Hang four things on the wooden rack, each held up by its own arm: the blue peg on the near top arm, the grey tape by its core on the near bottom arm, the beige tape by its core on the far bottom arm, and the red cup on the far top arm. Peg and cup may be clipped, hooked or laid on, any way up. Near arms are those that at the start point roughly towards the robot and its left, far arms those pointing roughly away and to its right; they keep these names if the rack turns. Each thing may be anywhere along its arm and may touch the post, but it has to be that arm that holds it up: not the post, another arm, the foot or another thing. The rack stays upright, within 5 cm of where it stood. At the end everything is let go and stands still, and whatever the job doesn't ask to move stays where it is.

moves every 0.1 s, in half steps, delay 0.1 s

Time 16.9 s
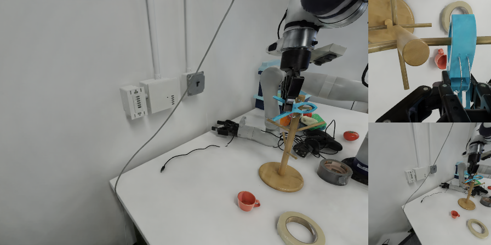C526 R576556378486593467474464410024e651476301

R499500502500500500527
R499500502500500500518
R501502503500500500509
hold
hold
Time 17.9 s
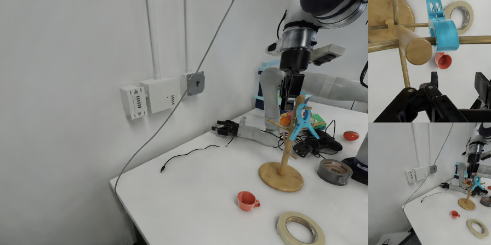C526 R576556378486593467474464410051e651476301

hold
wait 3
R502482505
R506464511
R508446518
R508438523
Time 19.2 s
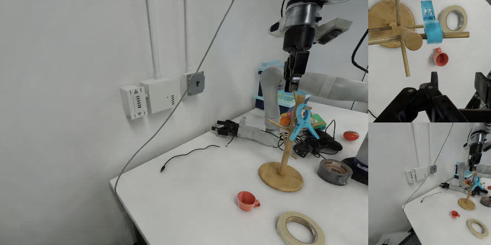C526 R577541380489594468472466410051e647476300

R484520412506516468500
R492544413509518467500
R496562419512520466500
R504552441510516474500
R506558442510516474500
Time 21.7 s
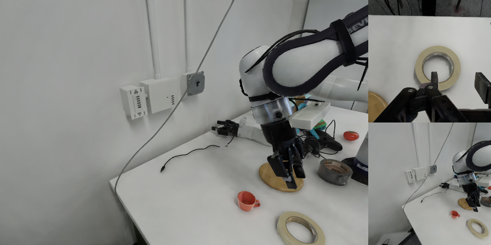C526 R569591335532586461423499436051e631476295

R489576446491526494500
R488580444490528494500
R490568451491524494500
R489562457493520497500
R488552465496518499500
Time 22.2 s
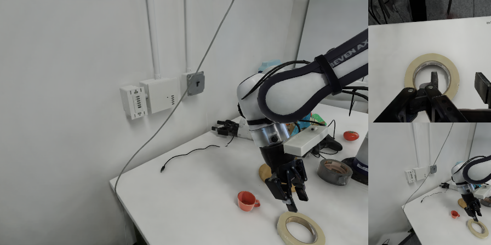C526 R569603328532582454417501444051e628482299

R487546469497516501500
R486540471497514501500
R487534473497514501500
R487530473497512501500
R488526476497512501500
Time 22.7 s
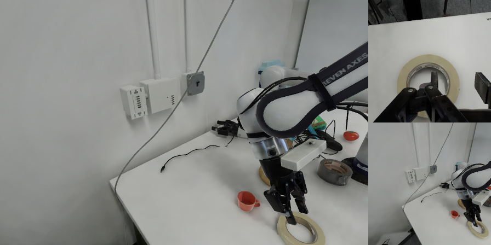C526 R569611325532581451415501447051e627486300

R487524478497512501500
R487522478499512502500
R486522477499512502500
R485518479499512502500
R487512480499510502500
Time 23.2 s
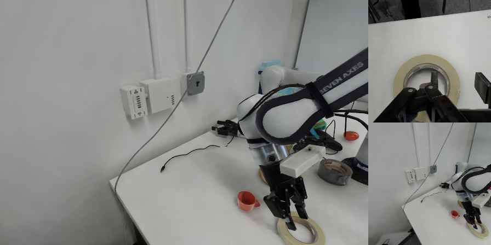C526 R569615324532581450415501447051e626488301

R488508482499510502500
R487504484499510502500
R487504484499510502500
R487504484499510502500
R491504485499508502500
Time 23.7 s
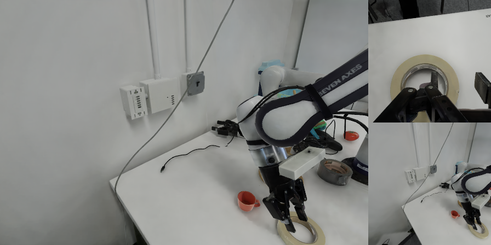C526 R568615323531581450414501449051e626489301

R496504488
R501502492
R504500495
R503498497
R503496499
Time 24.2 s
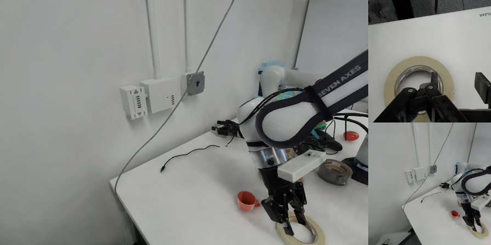C526 R567616322529581448413500452051e626489301

R503496499
R502494501
R502494501
R502494501
R502494501
R502496501
R503496499
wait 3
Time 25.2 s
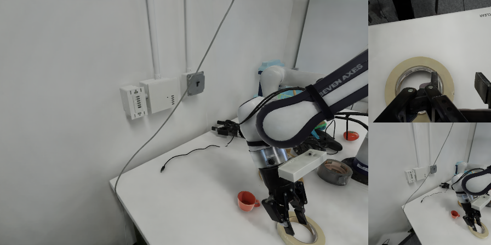C526 R567616322529581449413500451051e626488301

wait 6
R499524502
R499546502
R499548502
R499558504
R498560506
R495558507
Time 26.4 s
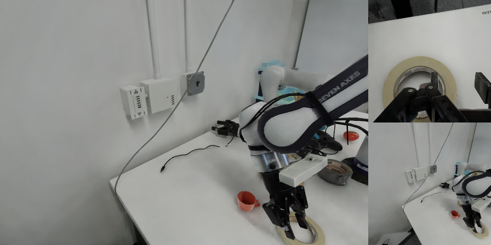C526 R568620321528581448412500453051e626490302

R494554509
R493548512
R492544514
R491540516
R491536518503494499500
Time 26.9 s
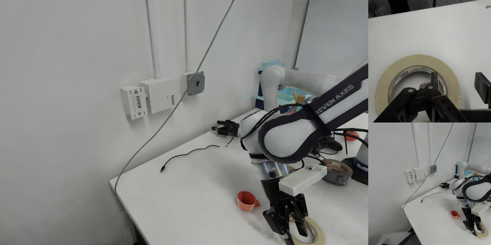C526 R569626320527580447411499454051e625493303

R491536518503494499500
R493538519503494499500
R493536517503494499500
R493532517503494499500
R493528517503494499500
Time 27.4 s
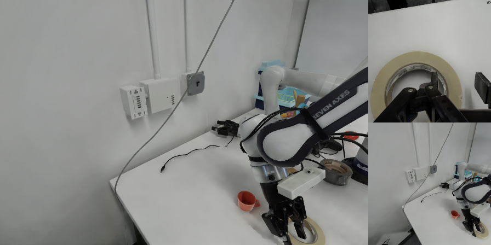C526 R569628320527580447411499454051e625495304

R493524517503492499500
R493522517503492499500
R494520515503494499500
R496514511
R500506506501498498460
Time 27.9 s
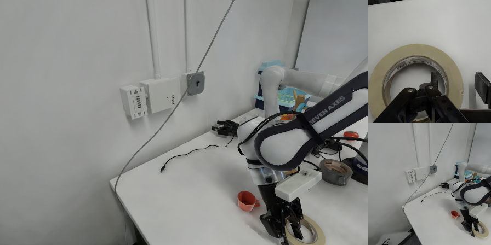C526 R568631321528581448412499452051e623497304

R503500503501500498460
R504494501499500497460
R505492498499500497463
R503494497498500499472
R501496496498500499478
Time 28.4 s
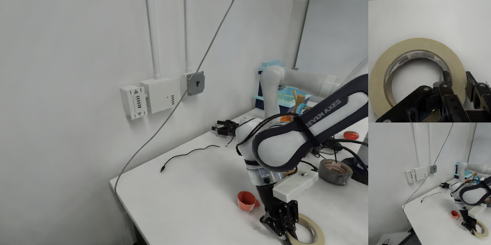C526 R568632323529581449413500452023e623499304

R501496496498500499478
R501496496500500500478
R501496498
hold
hold
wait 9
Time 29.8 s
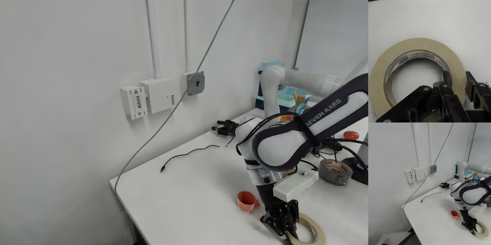C526 R568632322529581449413500451023e623499304

R500500496
hold
hold
hold
hold
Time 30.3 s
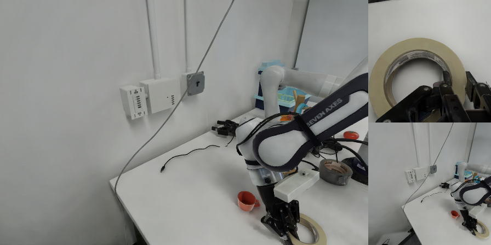C526 R568631322529581449413500451023e623498304

hold
R493476512
R487452523
R477426540513494501490
R470404553526488500490
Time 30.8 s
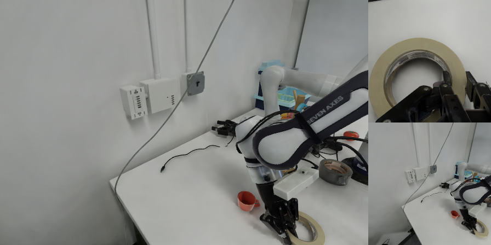C526 R567629324528582450413500451023e623496303

R468402565537482500490
R470406570546480499490
R476428576550480499490
R483450584552482499490
R499474566539488499490
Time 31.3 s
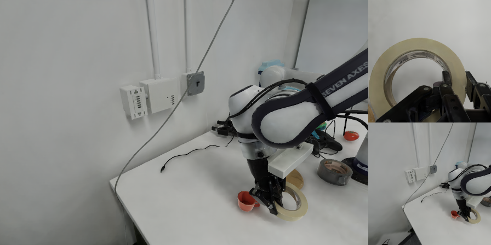C526 R559613336529592473418509443023e622485297

R502484574539490499490
R503486583542490502490
R501490572536492502490
R500486575538492502490
R497482583542492502490
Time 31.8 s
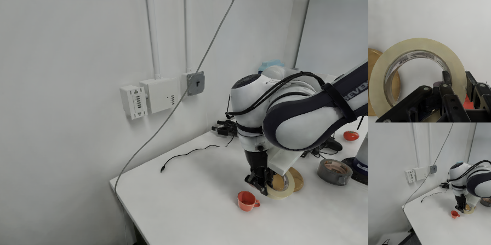C526 R558609349528596497422521441023e621480293

R498486570536494502490
R495484576538496502490
R494484584542498504490
R495486576538498502490
R496486580538500502490
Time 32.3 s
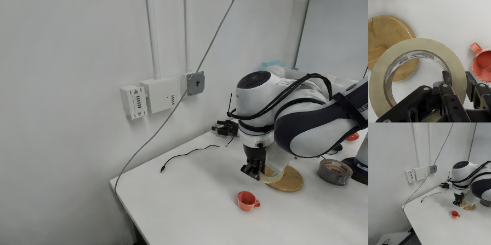C526 R556606363524595520423531444023e620478291

R493486586540502503490
R492486585538502502490
R490486593538504502490
R487486601538508502490
R483488607538510502490
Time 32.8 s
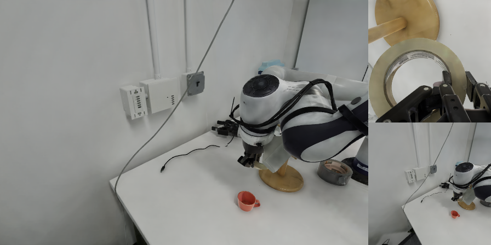C526 R556603376521589540422540452023e618478289

R480492615537512500490
R480500619535514499490
R478504623535518499490
R480510598529514499490
R488510599526516493490
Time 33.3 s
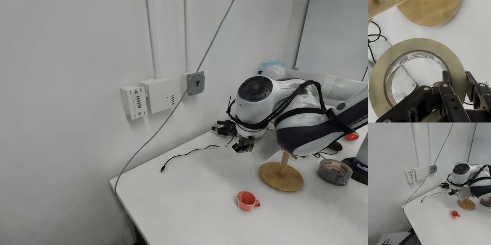C526 R556599393523581554417546467023e614483290

R496506602526520489490
R501502615529526488490
R497504594523520490490
R506508591522522487490
R521512588520526487490
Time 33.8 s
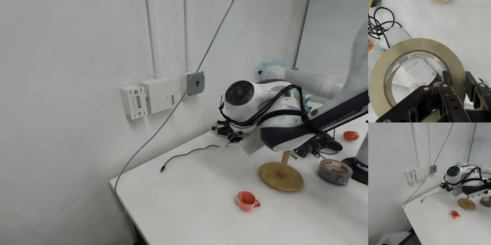C526 R558598408532573560416551483023e610493293

R532510593521530485490
R548514578520532482490
R561520563518532481490
R564524545518532481490
R570526528516532481490
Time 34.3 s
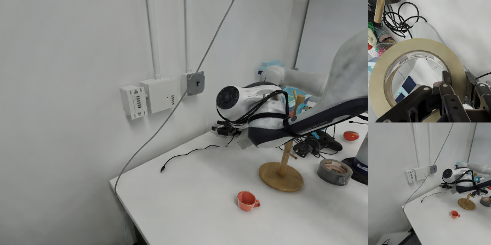C526 R569597421549564560419559502023e608506297

R572524514515532480490
R569522504513530479490
R549520501510522485490
R536522491510518485490
R528522483508516486490
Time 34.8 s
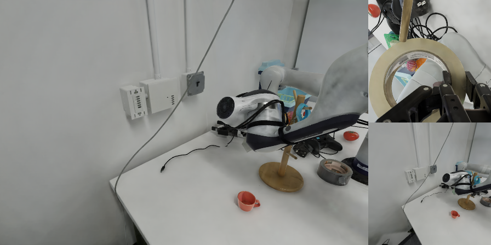C526 R584600423564555554427566519023e608515299

R526522478508516486490
R521522480507514488490
R516520483506512490490
R515518484504512489490
R512518486504510491490
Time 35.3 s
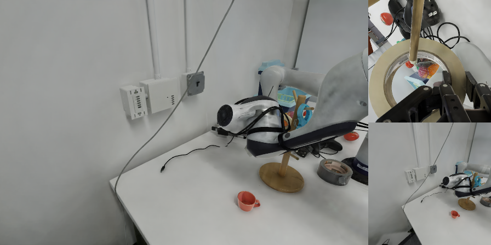C526 R590602420571550550433569526023e607518298

R510518487504510491490
R510518487506510491490
R507516488506508491490
R502514490505506493490
R497512490504504495490
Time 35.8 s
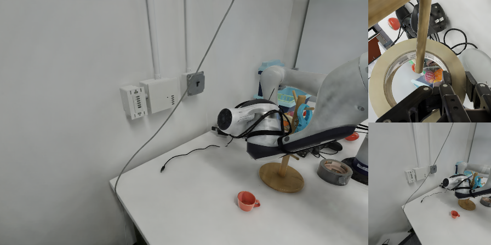C526 R593603419574547548436571529023e607519298

R495510491502504494490
R495510491502504494490
R495510491502504494490
R494510493502504494490
R493510495
R491506501
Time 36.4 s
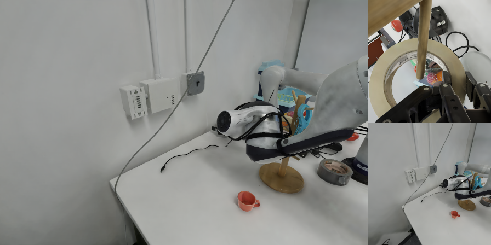C526 R594604418576546547438572530023e606521298

R494500504
R495496507
R500494506
R502494505
R504496501
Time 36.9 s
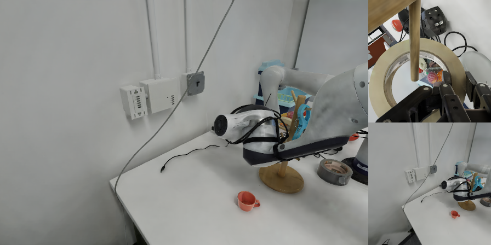C526 R592605418576544547439572532023e605525298

R504500500
R504502500
R504502500
hold
hold
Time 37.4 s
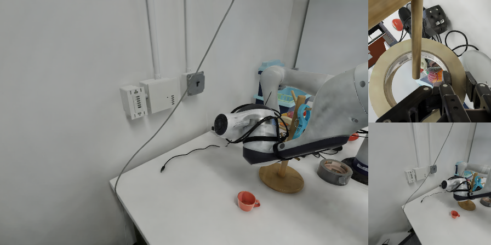C526 R593604418576544547439572532023e606525298

hold
R497502497
R497502497
R497502497
R496502494498496495490
R494504493494490487490
R492504493493488480490
R490504492493484475490
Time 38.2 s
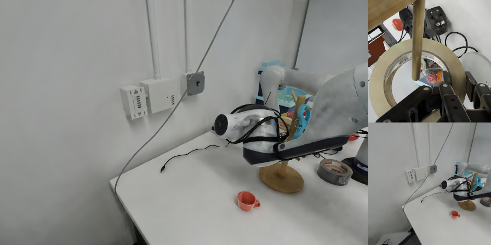C526 R592605418577544547440574529023e605525298

R492506484497488480490
R493508474500490483490
R496508466503494486490
R499506465506496490490
R501502466507498492490
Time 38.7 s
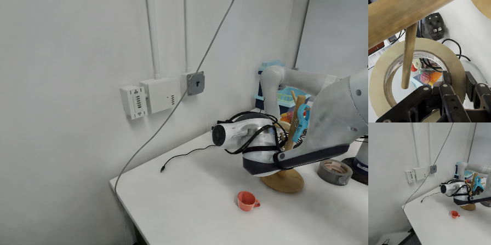C526 R590610413577542549443580521023e603526296

R503498467509498495490
R503496471509498495490
R502496473509498495490
R503492482508498497490
R502494486508496497490
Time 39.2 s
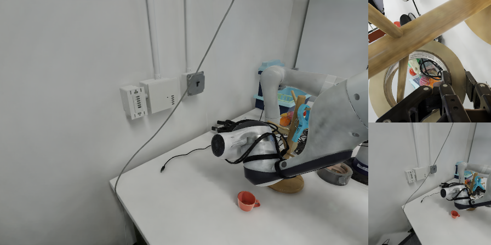C526 R589613407578541548445581521023e601524294

R503494488508496497490
R503494488510498497490
R501498487509498499490
R499500487509498499490
R502498490507498499490
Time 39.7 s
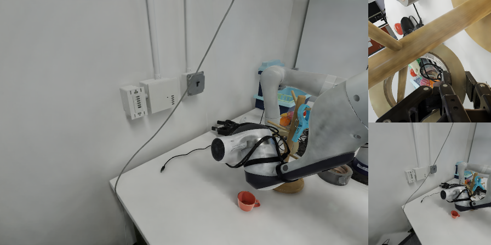C526 R589614405578540549445581521023e600523293

R502498490507498499490
R503498493507498499490
R503498493507498499490
R504496495507498499490
R503496497506498500490
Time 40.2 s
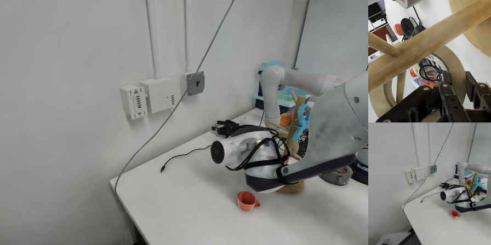C526 R589615403578539549446581521023e600522292

R505496498506498500490
R505496498506498500490
R503494499506498500490
R502494501
R499494502
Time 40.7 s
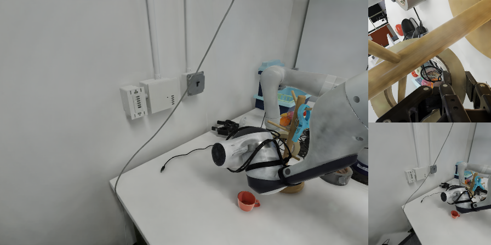C526 R590615403578538550446581523023e599521292

R499494504
R498494506
R499496504
R499498504
hold
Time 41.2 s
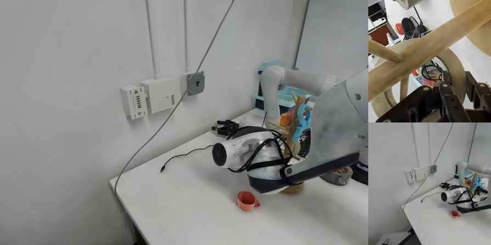C526 R590614403578538550445580524023e599520292

hold
R499500502501498498530
R499502502501498498530
R499502502498500499530
R500504500498500499521
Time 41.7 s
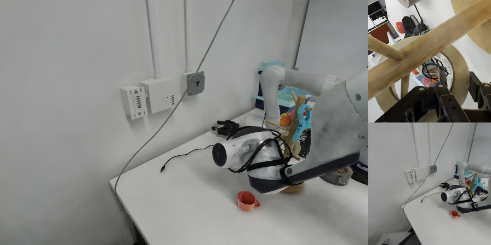C526 R589614403577537551445580524036e599520292

R500504500498500499512
hold
hold
hold
hold
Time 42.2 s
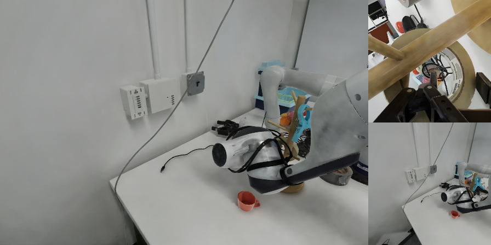C526 R589614403577537551446580524053e599520292

hold
hold
hold
hold
R485496490
R469488481
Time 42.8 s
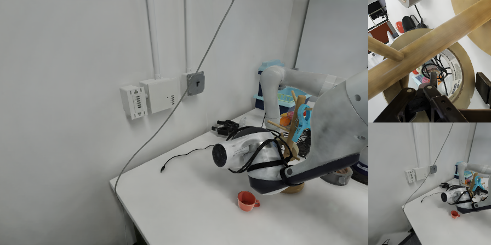C526 R589614403577537551446581523053e599520291

R454478471
R442472462
R434464450494500500500
R426460442487498499500
R439464447486498498500
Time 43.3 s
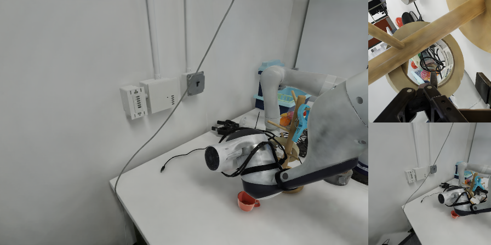C526 R581612399576537554446582521053e596520288

R441460444479494498500
R443458438474490496500
R443458434469488496500
R462456413467486495500
R478456399465484495500
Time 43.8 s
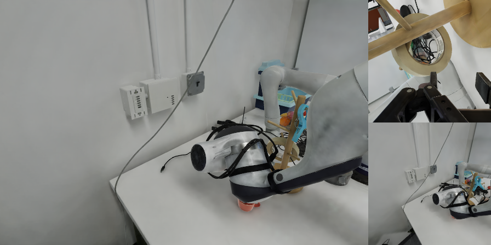C526 R567606391572541556447585506053e594514284

R497458395468484494500
R516462392465482495500
R530466389465478497500
R537470398467480497500
R547468398467476497500
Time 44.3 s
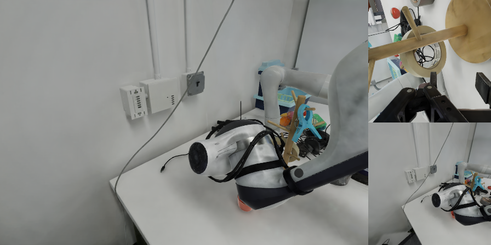C526 R565602376569548555452587484053e594499279

R555466397465474497500
R552470409471476497500
R561468413469474496500
R567470415468470498500
R563472428472474500500
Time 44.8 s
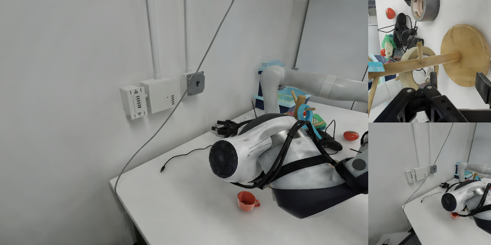C526 R572599362564555553460583462053e601481274

R574470433470472499500
R581468438468470498500
R571470447472474500500
R580470452472472500500
R586470459470470499500
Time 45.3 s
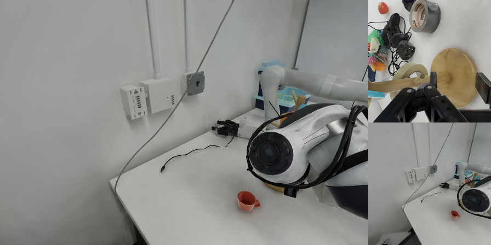C526 R584598353558563552470576442053e611468271

R574472465477474499500
R581472470475472498500
R585472476473470498500
R573474480477472499500
R581474487477472499500
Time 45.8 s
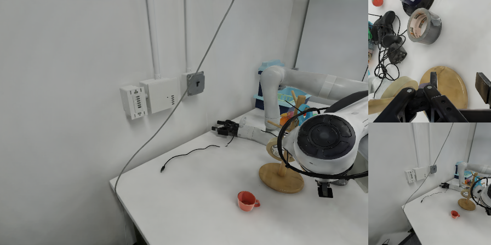C526 R598596350553570549484565425053e622459269

R587474492475468497500
R574476493479472498500
R581478498477472497500
R584478501475470497500
R570480502480472496500
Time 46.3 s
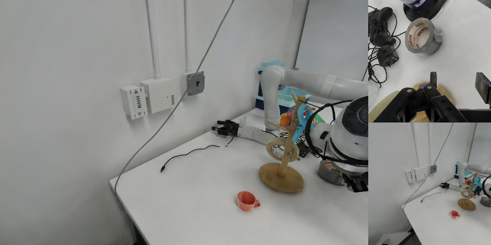C526 R613595350548575545499552414053e632454267

R576484509480472496500
R579486512478470495500
R569488511480472496500
R572494520478472495500
R570498528478470495500
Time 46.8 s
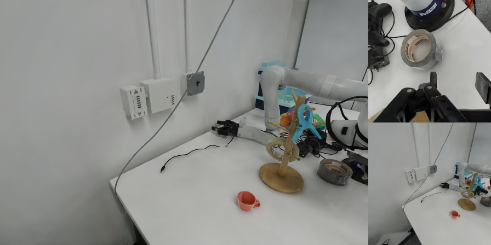C526 R627595353545580541516538409053e638452268

R562500529480472496500
R559510541480470496500
R555520550479470494500
R547526555481472494500
R541538568481472493500
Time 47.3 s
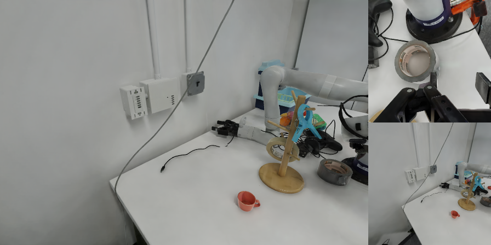C526 R640597359542583536534523409053e643452271

R536546577481472493500
R531548579481474493500
R518540563486482497500
R511540554488486497500
R505538545489488500500
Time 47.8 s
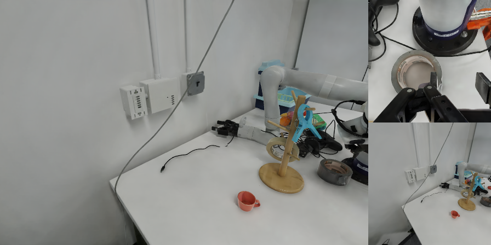C526 R649603369542585533549509413053e643458281

R503536540489488500500
R501534535491490501500
R501530530493492501500
R496524526495494502500
R493520523497496503500
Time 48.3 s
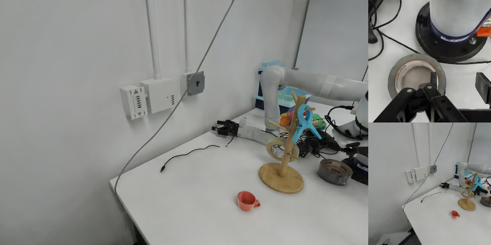C526 R652609374542585531556502417053e642463287

R493518523497496503500
R491518522497496503500
R494518521497496503500
R491514518
R490510513
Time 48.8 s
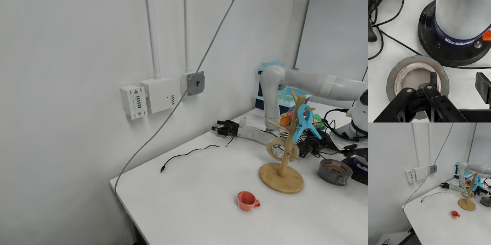C526 R653612377543585530559499419053e642466290

R487504510500502506500
R485502509500502506500
R486500507500502506500
R488500508500502506500
R491502507
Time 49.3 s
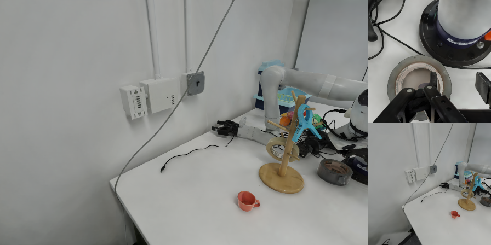C526 R652613378542586529559499419053e642467291

R494502504
hold
hold
hold
hold
